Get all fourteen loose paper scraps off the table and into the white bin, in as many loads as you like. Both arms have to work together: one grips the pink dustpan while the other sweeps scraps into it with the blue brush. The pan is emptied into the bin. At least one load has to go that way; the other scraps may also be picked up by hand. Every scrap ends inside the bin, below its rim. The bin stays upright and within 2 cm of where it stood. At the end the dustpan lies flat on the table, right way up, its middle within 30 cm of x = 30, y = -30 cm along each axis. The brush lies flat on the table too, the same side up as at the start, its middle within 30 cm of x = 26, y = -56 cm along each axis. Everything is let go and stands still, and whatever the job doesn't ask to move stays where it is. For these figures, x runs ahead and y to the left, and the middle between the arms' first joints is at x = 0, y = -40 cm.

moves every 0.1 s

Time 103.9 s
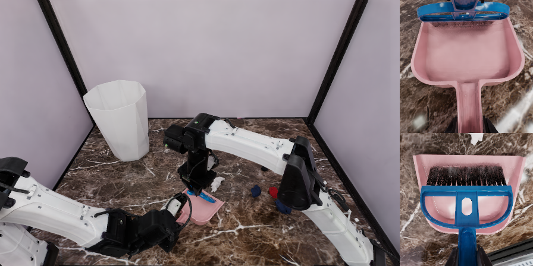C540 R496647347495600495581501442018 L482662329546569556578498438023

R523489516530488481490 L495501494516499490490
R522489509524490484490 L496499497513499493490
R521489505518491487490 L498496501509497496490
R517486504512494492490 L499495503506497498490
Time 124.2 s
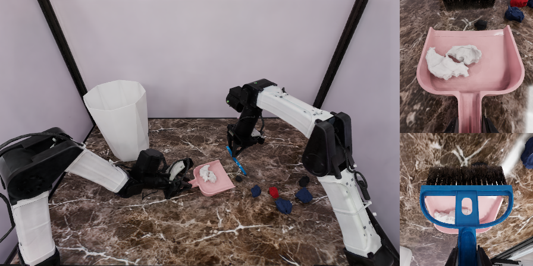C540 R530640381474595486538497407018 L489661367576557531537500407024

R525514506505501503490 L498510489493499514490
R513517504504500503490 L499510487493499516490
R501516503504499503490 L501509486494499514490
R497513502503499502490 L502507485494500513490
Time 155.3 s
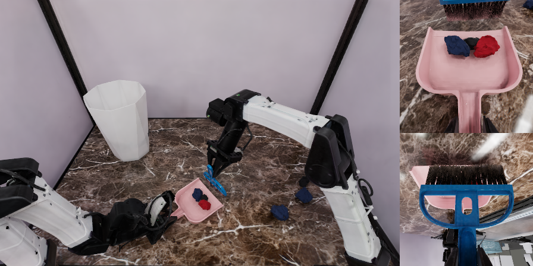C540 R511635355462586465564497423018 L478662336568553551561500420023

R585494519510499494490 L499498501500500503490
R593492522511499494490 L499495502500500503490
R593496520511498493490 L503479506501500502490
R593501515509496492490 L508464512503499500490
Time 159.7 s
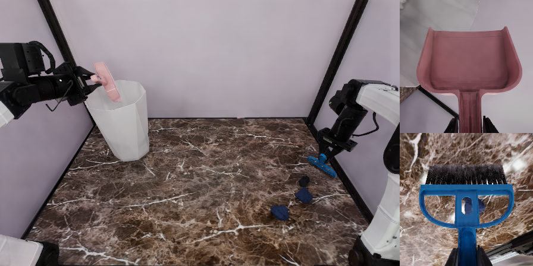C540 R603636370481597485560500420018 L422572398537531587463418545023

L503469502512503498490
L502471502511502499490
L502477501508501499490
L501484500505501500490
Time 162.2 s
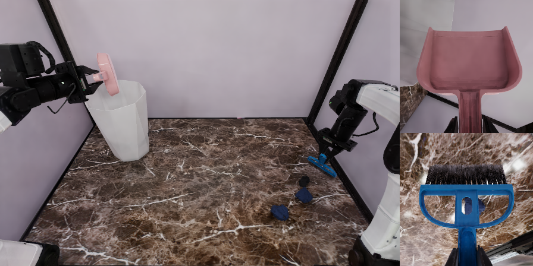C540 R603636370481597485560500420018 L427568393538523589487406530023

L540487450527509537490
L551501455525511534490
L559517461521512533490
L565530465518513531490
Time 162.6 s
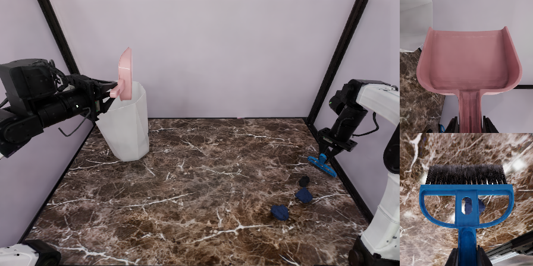C540 R603636370481597485560500420018 L446570376549518585522403508023

L566532466517513530490
L564532465518514529490
L561530464519514528490
L559536464519514527490
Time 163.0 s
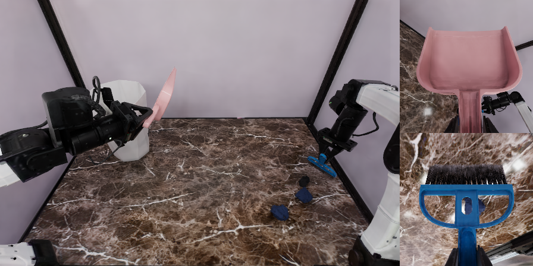C540 R603636370481597485560500420018 L467580364560522577546412490023

L558544462518514528490
L554549460517514528490
L551551459517514527490
L546553458517514526490
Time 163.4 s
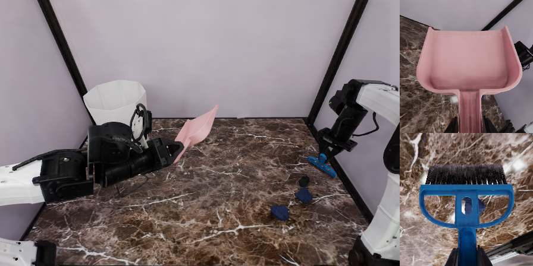C540 R603636370481597485560500420018 L488598347568532566566434464023

L544557456517515526490
L541560455516515527490
L540561454516516527490
L539562454516516527490
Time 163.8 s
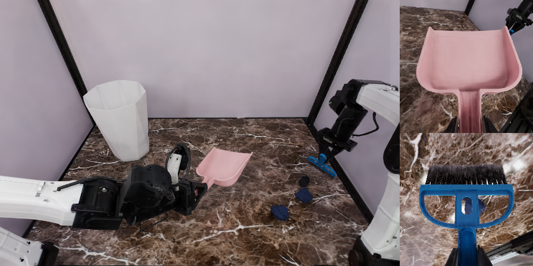C540 R603636370481597485560500420018 L503619330570545556572461442023

L538563454516516527490
L541557453515516525490
L547548453514516521490
L544535464511513513490
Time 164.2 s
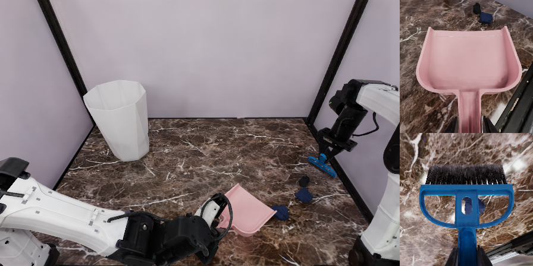C540 R603636370481597485560500420018 L515641314566558548564490424023

L536533474509509509490
L520530490506504506490
L514525499503500502490
L509518504502498500490
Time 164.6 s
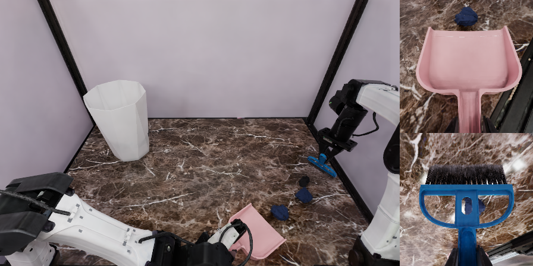C540 R603636370481597485560500420018 L521654308563564545558500419023

L509514505501498498490
L508508504501498497490
L507504505501498497490
L506499505501498497490
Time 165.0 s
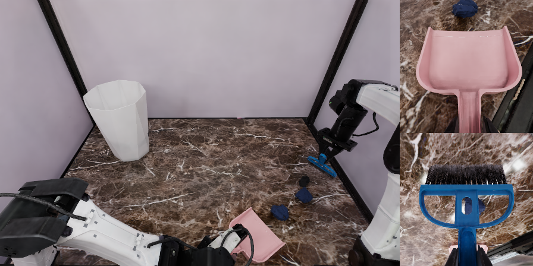C540 R603636370481597485560500420018 L522660308562564545558501419023

L505496505501498497490
L504495505500497497490
L504495505500497497490
L503495505500497497490
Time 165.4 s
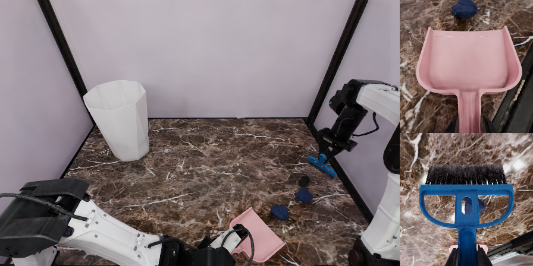C540 R603636370481597485560500420018 L522660308562564545558501418023

L503495504500497497490
L503496503500498498490
L502497502
L501498502
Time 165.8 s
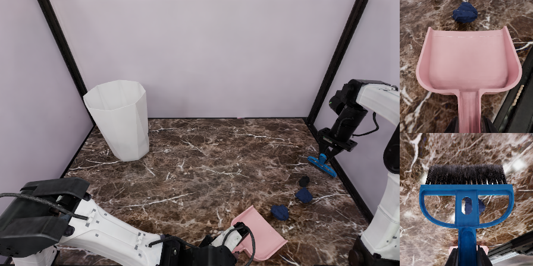C540 R603636370481597485560500420018 L523659309563563546559500419023

hold
hold
hold
hold
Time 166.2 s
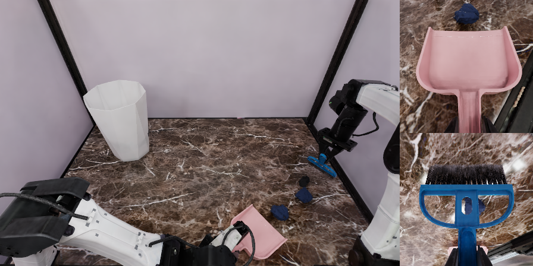C540 R603636370481597485560500420018 L523658309563562546560500420023

hold
R500504502 L498503500500500502490
R501507505502499501490 L497504500499500503490
R502516504500499503490 L497505500498500504490
R504525502498500504490 L497506500497500505490
R504531498495500504490 L497508499497500505490
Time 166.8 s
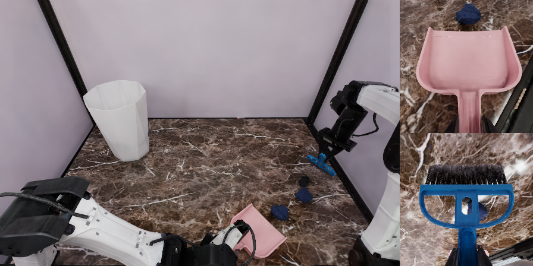C540 R604637372480597488560502420018 L523658310562563547560500420023

R503533494493500505490 L496509498496501506490
R501526494495500504490 L496510496496502506490
R500519494496500503490 L496510496496502506490
R497512494497500503490 L497509495495502506490
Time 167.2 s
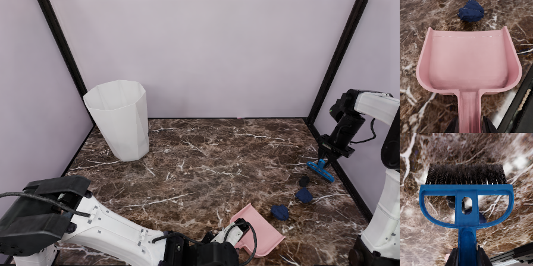C540 R606645372478596484559500420018 L523659311560565547562500421023

R495508494497500503490 L497510494495503506490
R490507490495501505490 L498509495495503505490
R486505486494501506490 L498508495496503505490
R476504479492501509490 L498507495496503504490
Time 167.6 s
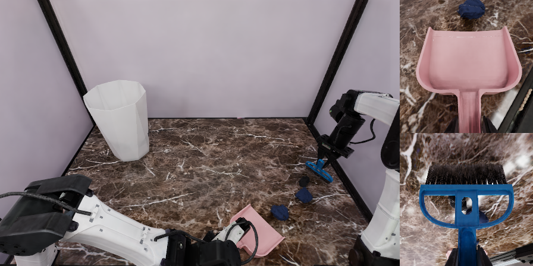C540 R605645372476596484559502419018 L523659311558567546562500421023

R468502474491501510490 L498506494497503504490
R460500467490502511490 L498506494497503503490
R453496463490502511490 L498506494497503503490
R449494461491503511490 L498506494497503503490
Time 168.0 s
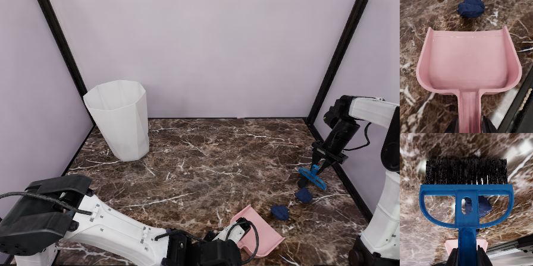C540 R596646365468592478560501420018 L524659311558568545561500421023

R448494461491503511490 L498505494497502503490
R448496461491504510490 L497506495498502503490
R448497462492505509490 L496506497498501503490
R449498461493504507490 L496506497499501503490
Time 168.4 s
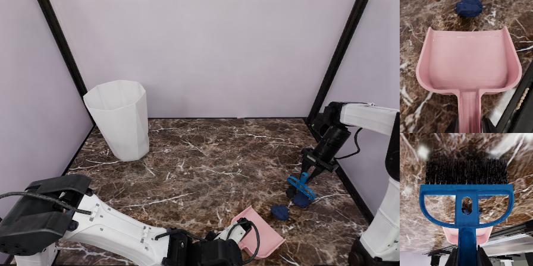C540 R585645356462588473560501420018 L524659310558569544561499421023

R450498461494504506490 L496506498499501503490
R455499465495504504490 L496505498499501503490
R460499469496505503490 L496505498499501503490
R464500472496505502490 L496505498499501503490
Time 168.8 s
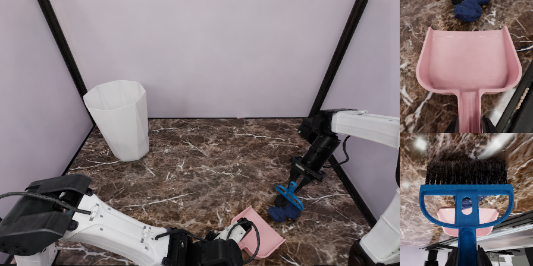C540 R570644346460587471560502420018 L524659310558569544561499421023

R466501473496506502490 L496505498499501503490
R466501473496505502490 L496506498499501503490
R466501472496505502490 L496505498499501503490
R466501472496505502490 L496505498
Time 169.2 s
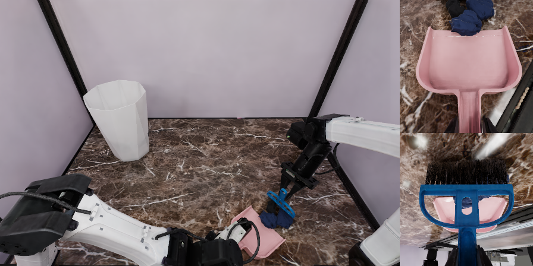C540 R561644340459587471560502420018 L524659310558569544561499421023

R467501472496505502490 L497504498
R468501471496505501490 L498504499
R469501470495505501490 L498503499
R471500470496503501490 L499502500
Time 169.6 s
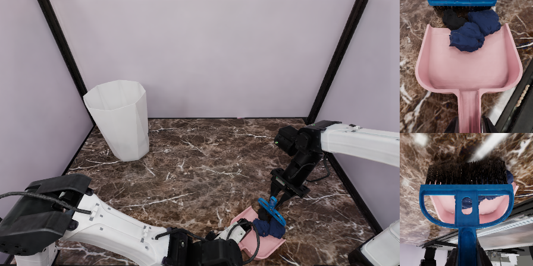C540 R552644333459587471560502420018 L523660310557570543560499420023

R473498471496502501490
R479498476496502501490
R484498480496502501490
R491500485496502501490
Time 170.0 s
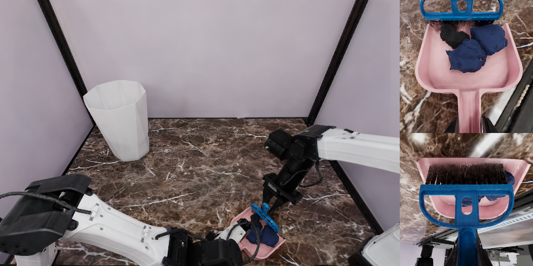C540 R546643328459587471561502421018 L523660310557570543560499420023

R495501488496502501490
R500501486496501500490
R503501483495499500490
R510496483494497499490 L504496501501500498490
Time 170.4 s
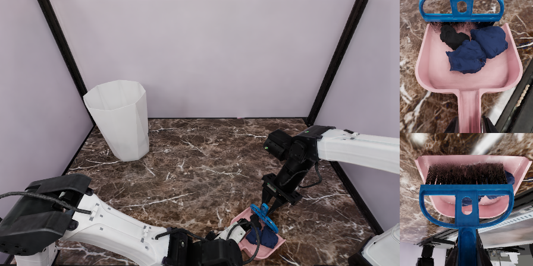C540 R546643328459587471561502420018 L523660310557570543560499420023

R517491484493496498490 L508492503502499495490
R523480496494498499490 L511486504505499489490
R526469512497501501490 L514480505508498484490
R521467519500502503490 L509485503512498481490
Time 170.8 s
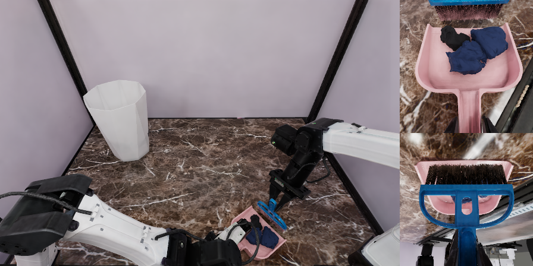C540 R551638331459586470560500420018 L524660310559568543560499420023

R517473515500501503490 L504488502514498479490
R511487500497498501490 L499493502514497482490
R506495493495498500490 L497497501512497486490
R502499491495498500490 L499495502509497490490
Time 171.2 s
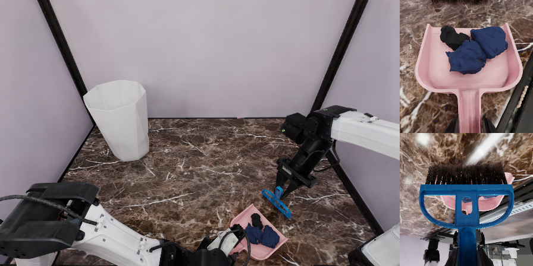C540 R555633334458586472559503419018 L523661310566558547559499419023

R501499492496499500490 L500494503507497492490
R500499494497499500490 L500493503505497494490
R500499495497499500490 L500493503504497495490
R499499495 L500493503504497495490
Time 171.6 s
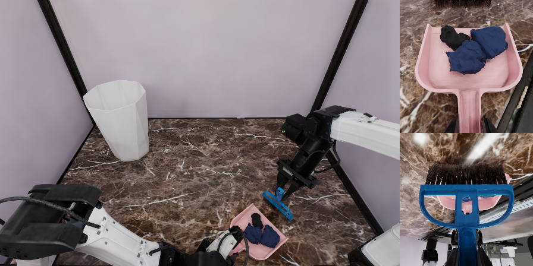C540 R555633333459586470560501420018 L523662309568555548558499419023

R499499497 L500493503504497495490
R498499498 L500493503504497496490
R498499499 L500492504503497496490
L500492504502497497490
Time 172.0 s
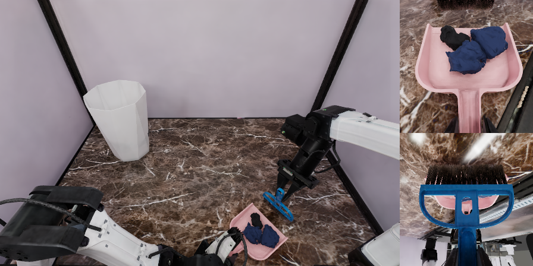C540 R555633333458585469560500420018 L522662309568553550559500419023

L501492504502498497490
L502493504501498497490
L503493503501499497490
L504493502
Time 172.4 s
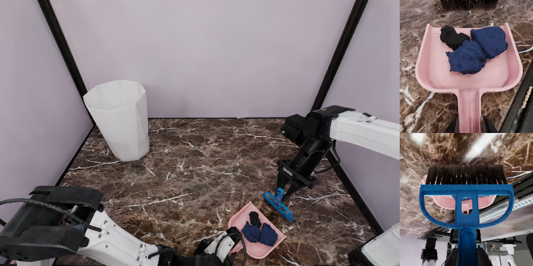C540 R555633333458585469560500420018 L522662310568552552560502420023

L504493501
L504493501
L504494500
L503495500
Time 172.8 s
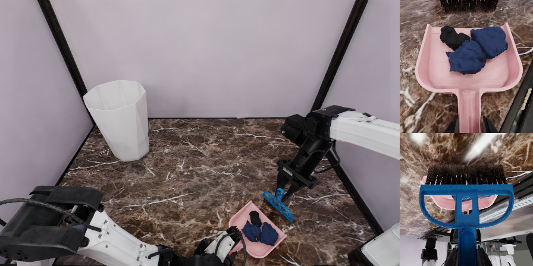C540 R555633333458585469560500420018 L522661310568551552560501420023

L503495500
L502497500
L501497500
L501498499
R507504511507498494490 L496493500501499500490
R515508522514495487490 L491488500503498500490
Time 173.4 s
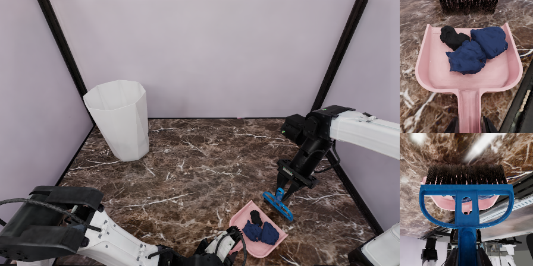C540 R555633333459586470560500420018 L522661310568551552561501420023

R518509541526491480490 L478474505504496501490
R519509555535488475490 L466460509505494502490
R517510566541485472490 L457443523504490502490
R517510573545484471490 L453435536503486501490
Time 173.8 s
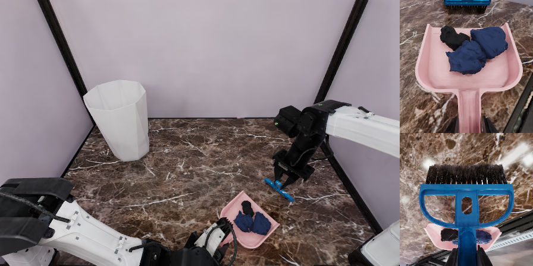C540 R558635345479597491569508428018 L515648313567548557564502423023

R517514578547485470490 L449438547501483503490
R516515581549485469490 L444447555500481506490
R515520580550486469490 L441454555499480509490
R516525577550486468490 L444453551498481508490
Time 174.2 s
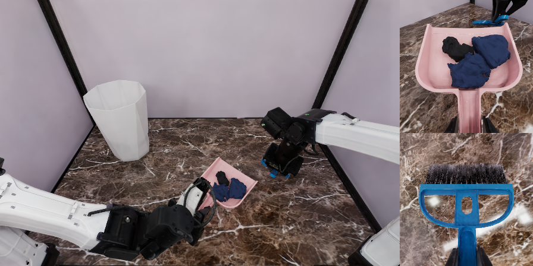C540 R561639361499597524581515444018 L503631327558546567575502434023

R518531569546488469490 L449445549498482506490
R519532563543489470490 L451439549498482503490
R516530549536492476490 L449439550498482503490
R513527537530494480490 L446443549498482503490
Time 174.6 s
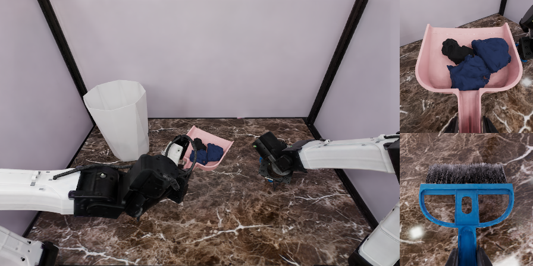C540 R566657375519582554592504462018 L488610346542546578587502451023

R510524528523497486490 L442449548497483503490
R509523522517499490490 L439454547497484503490
R509519516513501493490 L435461545497485502490
R509514511510502495490 L434465543497487502490
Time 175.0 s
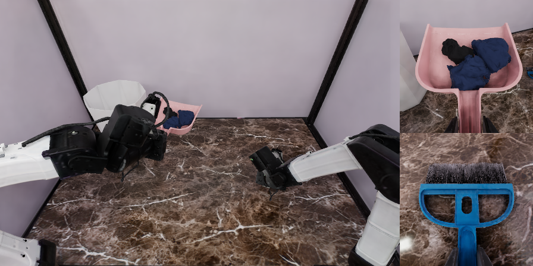C540 R567668379523575563594500466018 L470595363525546585596501472023

R509506509509502496490 L433472541496488501490
R509507504506502497490 L433474540496489500490
R510507500504502497490 L441474539495490492490
R510507498502502497490 L449472537496491485490
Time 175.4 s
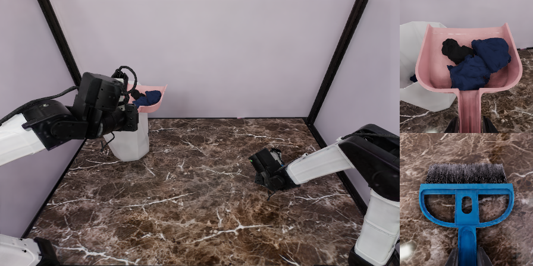C540 R567668381523571566594501466018 L447587379508547588600499491023

R510506496501502497490 L469473526495496474490
R510507495501501497490 L486476517495500465490
R510505495500501497524 L498482511494503459490
R510504495500501497524 L502482509494503455490
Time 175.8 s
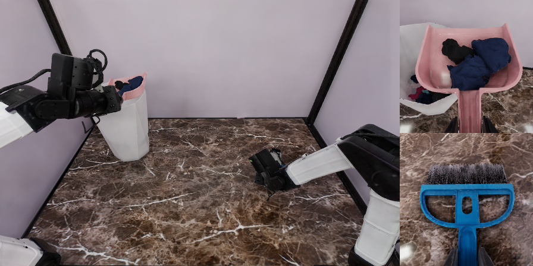C540 R567669381523571567594501466030 L437583387514548586596472500023

R512505492499502495520 L502476508495500453490
R515506489497502494500 L503470508497498451490
R517499483495503492500 L505464508497497450490
R520492479493503491500 L506462508497496450490
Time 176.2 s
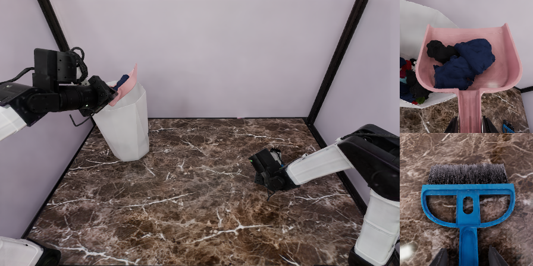C540 R567669380524571566594500466040 L433580390525546585577437511023

R514470481496503493500 L506460508497496450490
R506450486501502497500 L507461509497496450490
R498445496506502500500 L505467508495495451490
R495448502509502502500 L503472508494495452490
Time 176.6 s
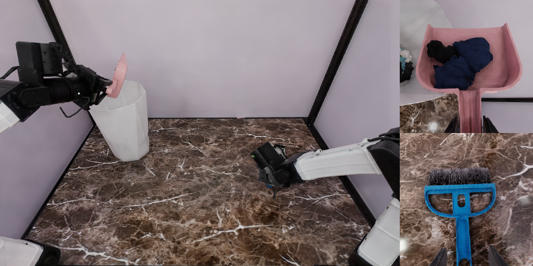C540 R567658376524573564595497467040 L432574393534537586543412521023

R501468502507503500500 L500472509493494452490
R507485500504504498500 L497472510492494453490
R508490500504504498500 L493475511491494454490
R506489503506504499500 L491477511491494456490
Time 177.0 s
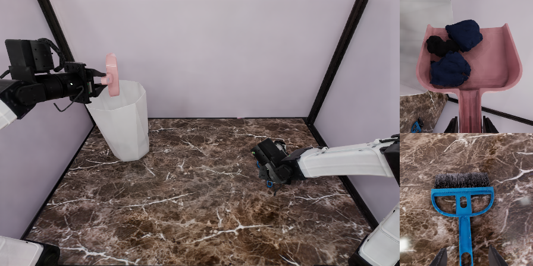C540 R567655376524574563595497468040 L428570397536531588502406533023

R505488504507504500500 L491477509493495461490
R504487505507504500500 L492478508495496466490
R504488504506504500500 L496479505497499475490
R503490504505503500500 L499481504499500481490
